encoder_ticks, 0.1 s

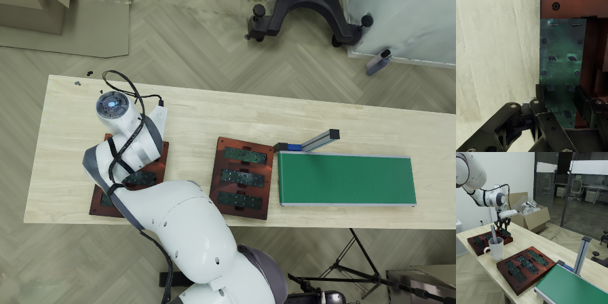R joints 20 65 11 -64 -14 129 -49, 683 338 67, 1 -1 -100, -99 14 -2, 39. Camera 454 204 1004, 20 -18 -96, -3 -98 18
2271,2786,2168,1315,1888,3516,1489,39

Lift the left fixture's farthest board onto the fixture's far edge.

2267,2781,2172,1317,1898,3506,1476,0
